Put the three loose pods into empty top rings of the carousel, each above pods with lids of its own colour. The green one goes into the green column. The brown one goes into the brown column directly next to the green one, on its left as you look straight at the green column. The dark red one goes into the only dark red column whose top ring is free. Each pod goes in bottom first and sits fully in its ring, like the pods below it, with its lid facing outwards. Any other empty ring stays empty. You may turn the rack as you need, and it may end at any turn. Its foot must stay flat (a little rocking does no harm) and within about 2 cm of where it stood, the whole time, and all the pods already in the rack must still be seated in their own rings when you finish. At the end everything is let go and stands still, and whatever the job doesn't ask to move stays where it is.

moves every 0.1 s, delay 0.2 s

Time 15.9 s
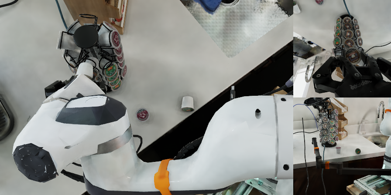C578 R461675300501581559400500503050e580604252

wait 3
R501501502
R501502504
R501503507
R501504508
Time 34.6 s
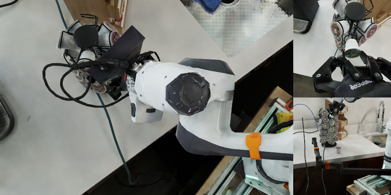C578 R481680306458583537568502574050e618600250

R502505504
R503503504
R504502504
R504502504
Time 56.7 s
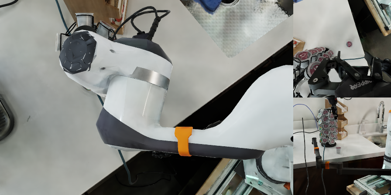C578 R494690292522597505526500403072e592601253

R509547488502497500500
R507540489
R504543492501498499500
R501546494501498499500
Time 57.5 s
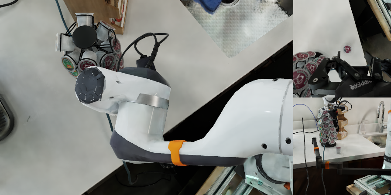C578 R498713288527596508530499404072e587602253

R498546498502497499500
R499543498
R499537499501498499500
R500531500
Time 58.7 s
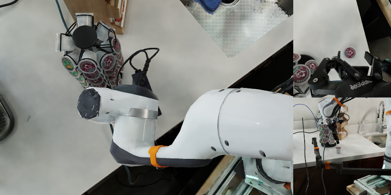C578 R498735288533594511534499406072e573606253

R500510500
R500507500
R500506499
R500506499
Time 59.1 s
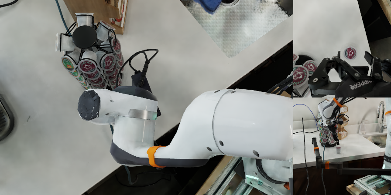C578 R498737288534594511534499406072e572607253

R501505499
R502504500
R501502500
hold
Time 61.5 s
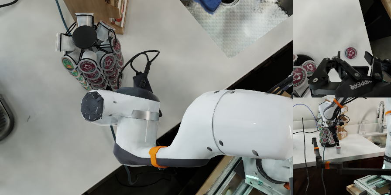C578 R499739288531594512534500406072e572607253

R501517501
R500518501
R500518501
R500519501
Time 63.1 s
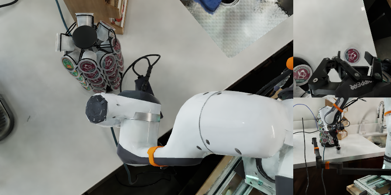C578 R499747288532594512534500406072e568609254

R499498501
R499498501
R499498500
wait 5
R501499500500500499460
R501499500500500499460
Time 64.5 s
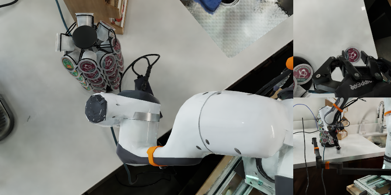C578 R499747288531594512534500406049e567609254

R501500500500500499460
R501500500500500499460
hold
hold
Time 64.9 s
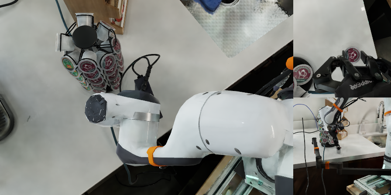C578 R499747288532594512534500406049e567609254

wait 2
R497485499499501504490
R494469498498502508490
R495447503497503515490
R499430507495505521490
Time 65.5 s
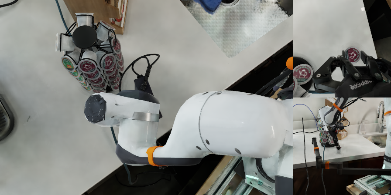C578 R498745289531594512534500406049e570608254

R508424515493506526490
R517425520491505528490
R521431525490504530490
R520436527491504530490
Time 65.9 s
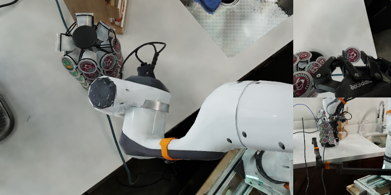C578 R496725295514599509528505404049e585603254

R515439528491504531490
R509440529491503531490
R503441531492503531490
R499441534493503530490
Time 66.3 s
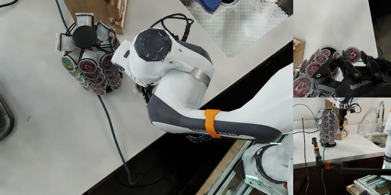C578 R500706307488599503520505402049e606600253

R494442537493503530490
R490442539493503529490
R484443541494503529490
R479444542494504529490
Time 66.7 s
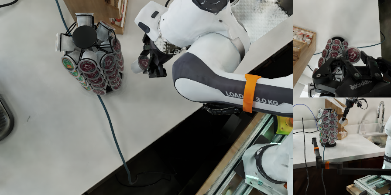C578 R500688320462592498514503401049e618600253

R477460529496503525490
R479476517497502520490
R481489508498501516490
R482495503498500514490
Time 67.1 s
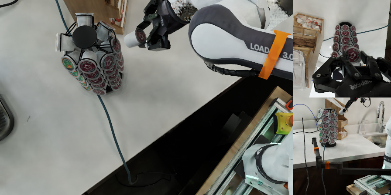C578 R496675331442581496508501400049e622601256

R484497504499501513490
R486498505499501512490
R491500505500501510490
R494502504500501507490
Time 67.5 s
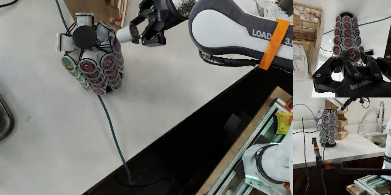C578 R492672331434575494507499400049e622602258

R497503503501501505490
R497503502501500505490
R497503502501500505490
R497503502501500505490
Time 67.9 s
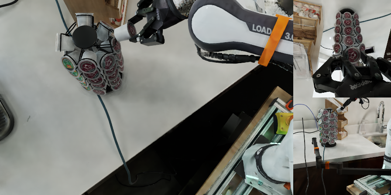C578 R491672332432573494507499400049e622602259

R499503501501500503490
hold
hold
R500498499
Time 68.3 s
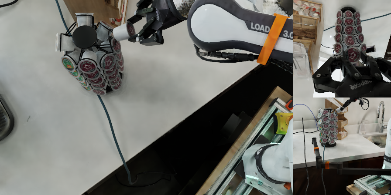C578 R490674332430572495507500400049e622602260

R500497499
R501498499
R501498499
hold
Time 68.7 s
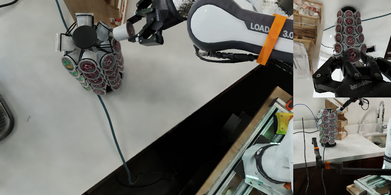C578 R490673332430571495507500400049e622602260

hold
hold
hold
hold
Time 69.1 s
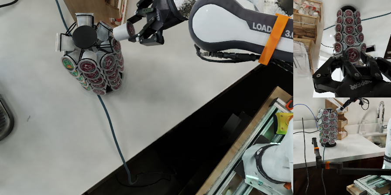C578 R490673332429571496507500400049e623602260

R499502498500502500490
R498502495500504500490
R498503493499505500490
R497502491499506501490
R498501493499506500490
R499500496499505500490
R500499498498504500490
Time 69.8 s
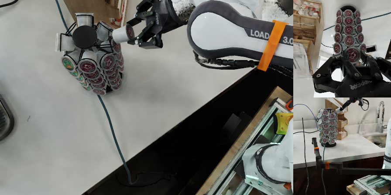C578 R489674330429570498504501400049e623602259

R501499500499503500490
R501499501499503500490
R501499501499503500490
hold
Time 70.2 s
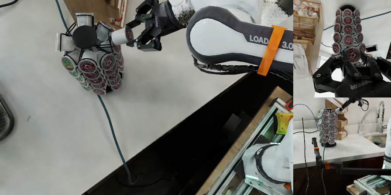C578 R489674330429570498503501400049e624602259

hold
hold
hold
hold
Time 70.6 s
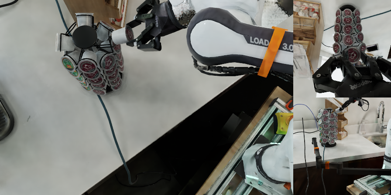C578 R489674330429570499501500400049e624602259

hold
R497501500
R495502500
R492504500
R490505500500500499490
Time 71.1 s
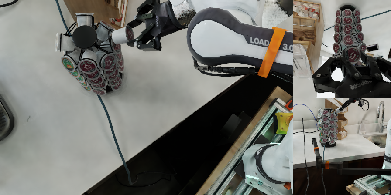C578 R489674330429570499501500400049e624602258

R491505500
R491505501
R492504502
R492503502
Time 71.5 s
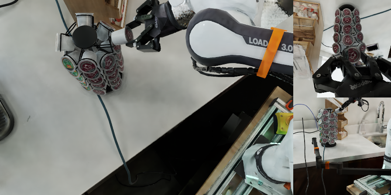C578 R489674329429570499500499400049e623602258

R493502502
R493502502
R493502503
R494501503
R496500504
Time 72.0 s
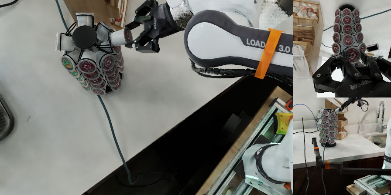C578 R488675329429570499501499400049e622602259

R499499504
R501499503
R502499501
hold
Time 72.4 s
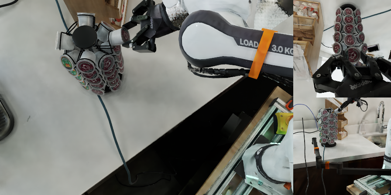C578 R486675330429571500500500400049e621602259

R501499498
R501499497
R501499497
R501499497
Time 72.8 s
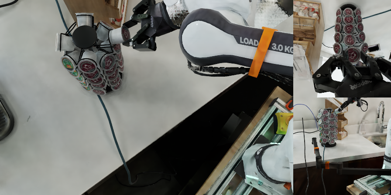C578 R487675330429571500500500400049e621602259

R501499498
R501499498
R501499498
R501499498
R501499498
R501499498
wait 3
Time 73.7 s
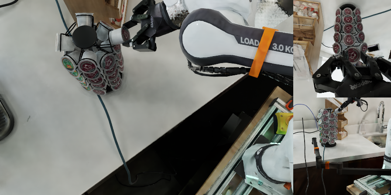C578 R487675330429571499500499400049e621602259

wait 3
R495504500
R490507500
R489507500
R487509502
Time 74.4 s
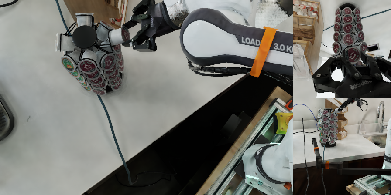C578 R486675329429570499501499400049e621602259

R486509506
R485508508
R485507510
R485507511503502500490
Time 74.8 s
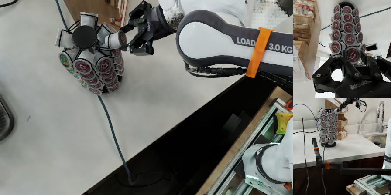C578 R484677327429570496503497400049e619601260

R485507512503502500490
R486506512503502499490
R489505512503502499490
R491503511503502499490
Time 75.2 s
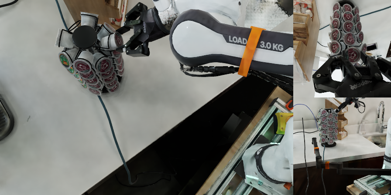C578 R481678327429570496503497400049e617601261

R493503511503502500490
R494502510503502500490
R494502510503502500490
R494502510503502499490
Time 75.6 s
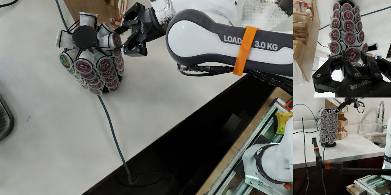C578 R481678327429570496503498400049e615601261

R495503509
R496502506
R497502504
hold
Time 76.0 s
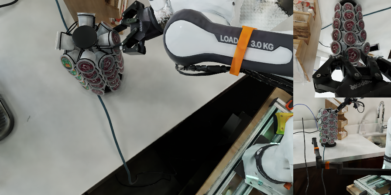C578 R480678330429570499501500400049e613601261

R499501498
R500501498
R500501498
hold
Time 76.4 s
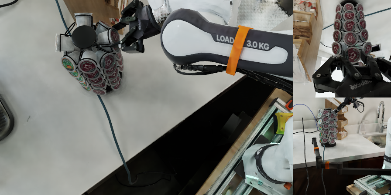C578 R479679330429571500501501400049e612601261

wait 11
R501501499499500500514
R501501499499500500508
R501501499499500500508
R501500500
